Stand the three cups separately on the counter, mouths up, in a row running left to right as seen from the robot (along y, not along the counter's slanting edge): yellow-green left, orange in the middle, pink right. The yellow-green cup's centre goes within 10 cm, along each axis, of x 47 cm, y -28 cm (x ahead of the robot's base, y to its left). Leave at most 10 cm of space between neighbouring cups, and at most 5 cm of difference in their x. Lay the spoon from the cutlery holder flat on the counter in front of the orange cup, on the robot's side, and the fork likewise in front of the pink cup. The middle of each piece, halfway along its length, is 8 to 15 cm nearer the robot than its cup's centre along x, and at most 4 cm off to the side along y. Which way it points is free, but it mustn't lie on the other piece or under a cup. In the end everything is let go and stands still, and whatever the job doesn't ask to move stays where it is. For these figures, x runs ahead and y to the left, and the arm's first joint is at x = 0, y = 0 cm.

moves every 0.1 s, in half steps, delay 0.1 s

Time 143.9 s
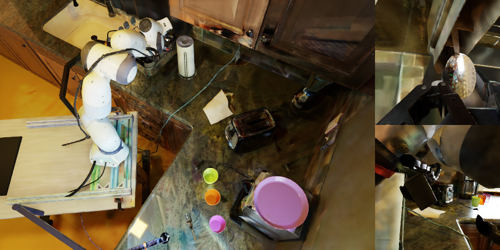C562 R469773543522576561407498537038e424681405

R496418484
R496420484
R492422473499498496490
R487422462
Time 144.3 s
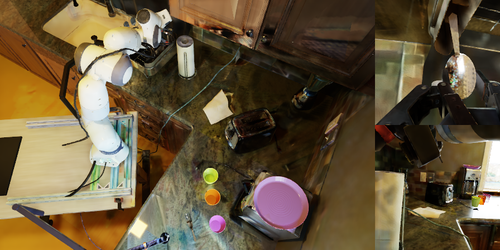C562 R469761543523576561407498537038e420678401

R479446435502498495490
R471472408504498494490
R464494387505498491490
R474504401504500488490
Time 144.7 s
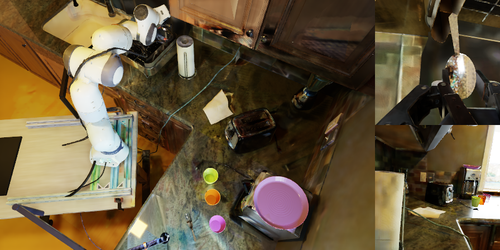C562 R466751539520574564407495536038e412674396

R478506395505502485490
R478502390507502484490
R476502389509502486490
R480498400508502486490
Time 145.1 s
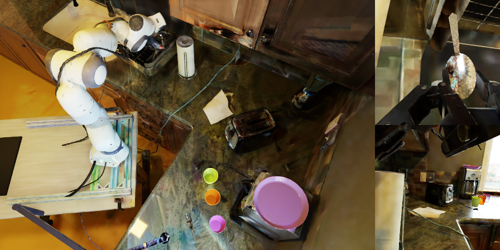C562 R461752527521571567406495535037e399671390

R483496408506502487490
R488496419504502488490
R492498426505502490490
R494500436505502490490
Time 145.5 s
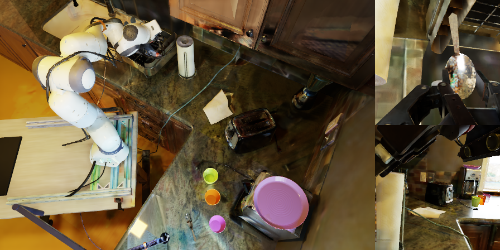C562 R457751518523568569406496535037e391670383

R497502443503502490490
R499504449503502490490
R501504452502502493490
R501504454502502493490
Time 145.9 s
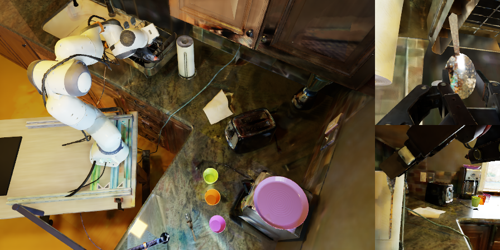C562 R456751513524566571406497535037e389670379

R500502457502502493490
R501502459502502493490
R503502464502502493490
R505502468502502493490
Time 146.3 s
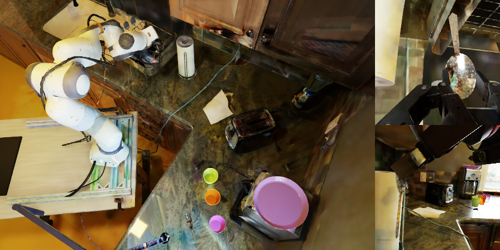C562 R455751510524565572406497535037e388670376

R506504472499502492490
R508504476499502492490
R509504475499502492490
R508504477500502494490
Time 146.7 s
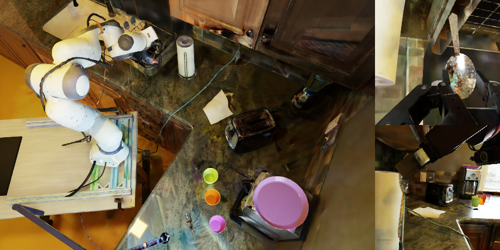C562 R455751509525565572406497535037e388670375

R506504478
R503502486
R502500493
hold
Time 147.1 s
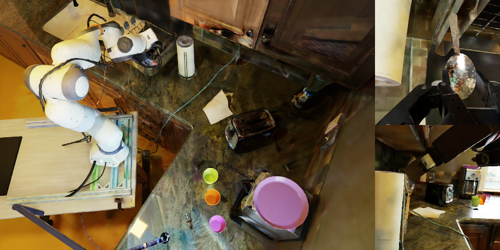C562 R456751506527564572407499536037e387670374

hold
hold
hold
R504502500e499500503
R513504495500506504490e499500503
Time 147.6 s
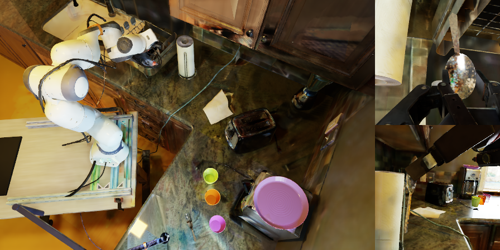C562 R455751506527564572407500536037e387670374

R525506488501512508490e500500504
R543510477503520514490e498500505
R562514465504528520490e497500508
R578518452506538526490e497500510
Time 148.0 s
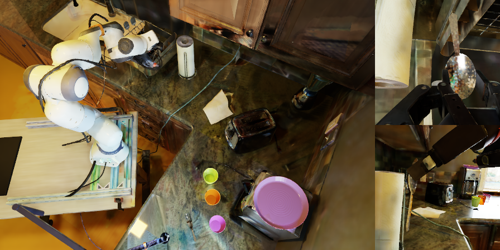C562 R459752504529564571409496541037e387670374

R589522442508544531490e497500510
R595528430510550537490e495500510
R602530419514556542490e496500512
R605532407516562545490e496500512
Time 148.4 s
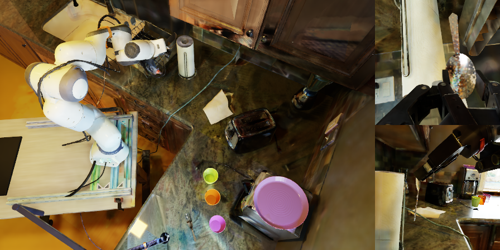C562 R473755495536566566421483559037e387670375

R609534395519568548490e496500512
R609536384524574551490e494500513
R610538369527578552490e495502515
R607538357531584552490e495502515
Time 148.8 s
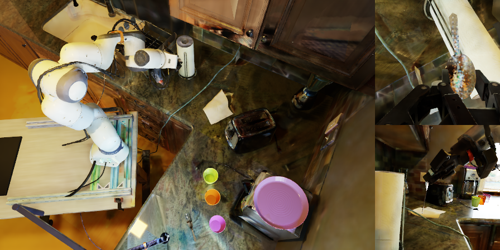C562 R491760478544568559453462580037e388670377

R603538346534588553490e495502515
R595538338538592554490e495502515
R587538328542596552490e494502517
R577536319548600550490e494502517
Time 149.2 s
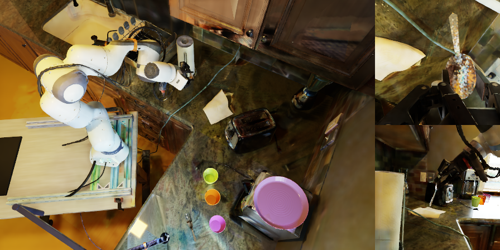C562 R508766453551571548502443582037e389670379

R568536312549602549490e497502519
R556536308552604546490e497502519
R544536305555606543490e497502520
R530536303558608539490e500502522
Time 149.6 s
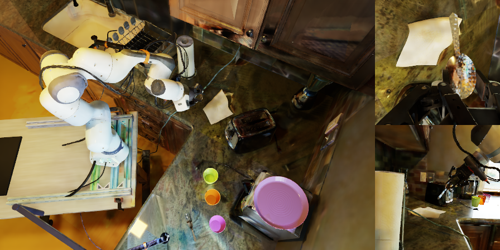C562 R520772423557574536553433552037e389670381

R517536302560608539490e500502522
R505534305561610534490e502502523
R492532310564610531490e502502523
R481532314564610526490e504502522
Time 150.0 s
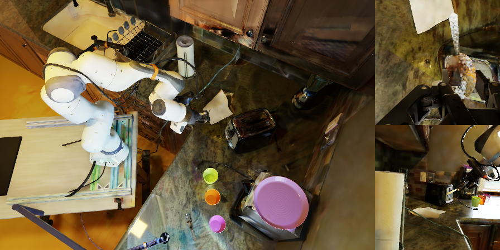C562 R524777390561576523578438495037e391670383

R469530321564608522490e505502524
R461528329564606520490e507502523
R454528338562604516490e509502522
R446526347563602512490e511502522
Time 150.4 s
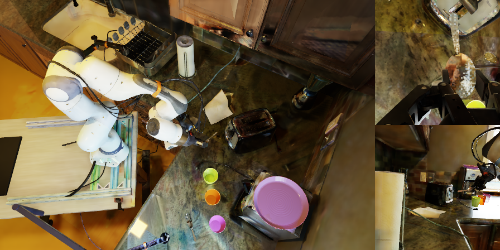C562 R519782360563577511565456438037e393670384

R440524358561600508490e511502522
R436522368558596505490e510502520
R433520378555592504490e512502519
R434518391554586500490e512502519
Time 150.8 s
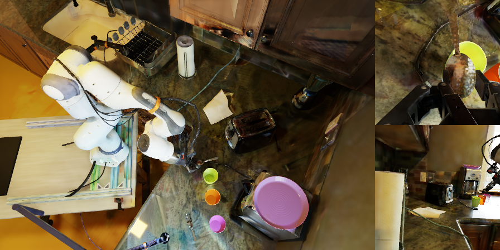C562 R510786336562578500525480405037e395670385

R433516401551582499490e512502519
R436514413548576496490e513502516
R440512425543570496490e511502517
R445512436539564495490e510502515
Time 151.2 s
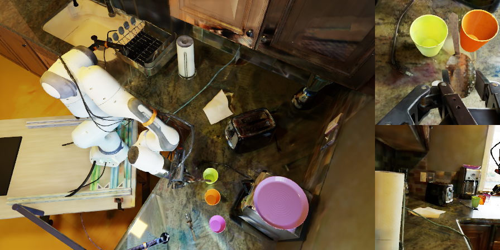C562 R500789319561579492485502401037e397670386

R451510446536556494490e510502515
R458508458532548494490e510502513
R466504468528540494490e508502514
R475502480522532496490e506502515
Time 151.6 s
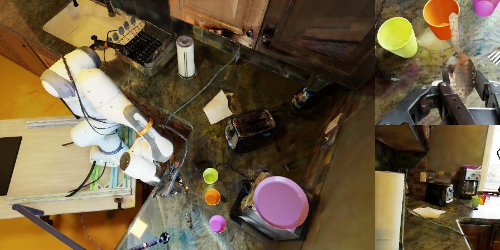C562 R491791309560579487460516410037e398670386

R486500491517522495490e503502514
R494498500514514497490e503502514
R500498504511508496490
R500498506509506496490
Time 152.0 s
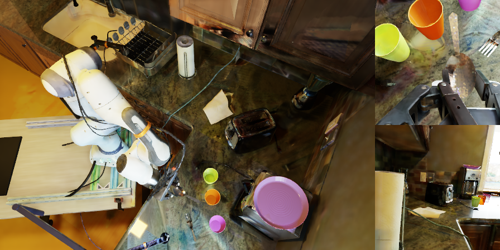C562 R489792307559579485451521415037e399670387

R502498506507506497490
R502498506507504497490
R501498504506504498490
hold
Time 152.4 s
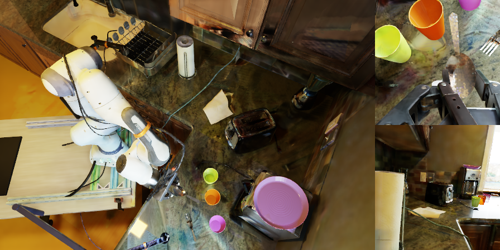C562 R489791307560579486450523416037e399670387

hold
hold
hold
hold
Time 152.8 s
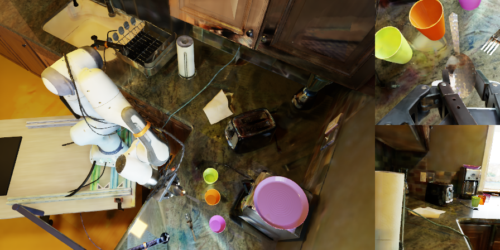C562 R489791307560579487449525417037e399671388

hold
R506530498
R510560494
R512574491
R514592482
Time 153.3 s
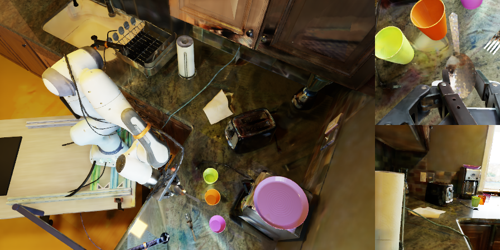C562 R489793308562578487449526418037e399671387

R520602475498498507490
R523608472498498507490
R521612472498498507490
R518614474498498507490
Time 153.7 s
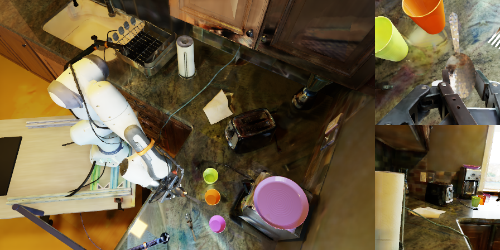C562 R491805308562577487449527418037e408670374

R512598476497498508490
R507582480497498510490
R502556482497498510490
R500536483497498510490
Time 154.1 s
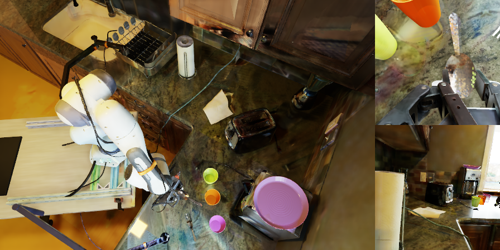C562 R493816307563577487449527418037e415673360

R497524486497498508490
R495518487497498508490
R493518488497498508527
R491520488497498508527
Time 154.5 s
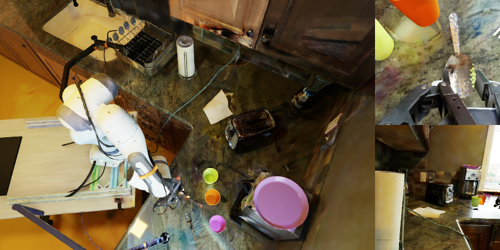C562 R494818306562577487450527418037e417674357

R494518491498498505527
R497516497500498504520
R498510501499498503511
R501504502
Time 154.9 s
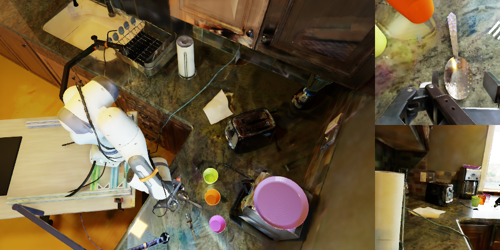C562 R493820305560579487449525417063e418674355

R486474508
R470446512
R466406511500500500512
R463374515500502500512
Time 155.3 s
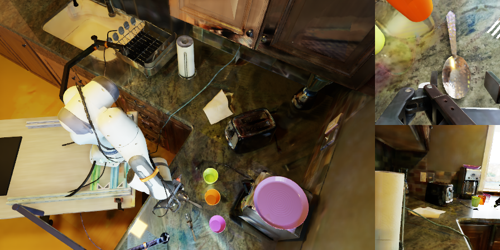C562 R492819304559579487450524417065e417674357

R471354518499502498522
R476352527500502496513
R477392535502502495511
R473438534
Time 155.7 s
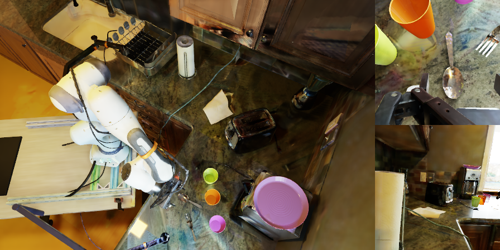C562 R491801302559579485450522417086e408670373

R472476532
R476498527507498502500
R481504523507498502500
R486504520507498502500
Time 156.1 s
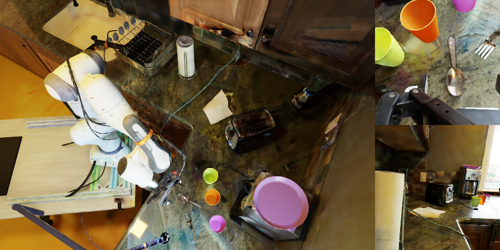C562 R489795304560578484449522417087e402670382

R487500516
R491496510
R496494506
R498496501
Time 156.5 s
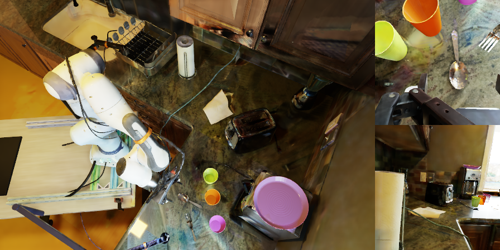C562 R488796306560579487450524417087e402670384

hold
hold
hold
R502504499
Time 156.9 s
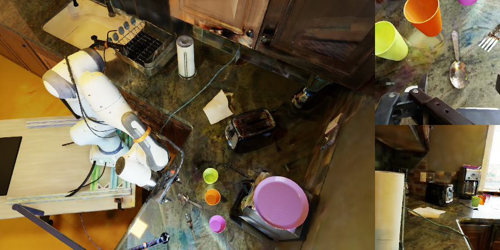C562 R487795306560579487450524417087e401670385

R502504499
R502504499
R502502499
R502504499
R502504499
R502502499
R501502497
hold
R503500497
R503500497
R503498497
R502498495
R500498496
hold
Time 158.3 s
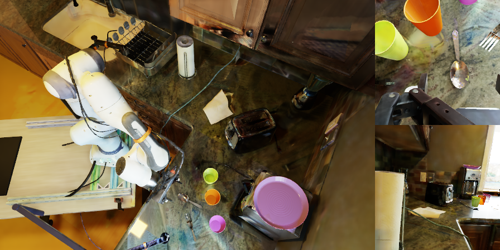C562 R487795307560579487450524417087e401670385

hold
hold
hold
hold
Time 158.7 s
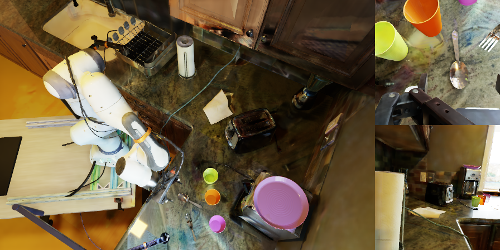C562 R488795306560579487450524417087e401670385

done
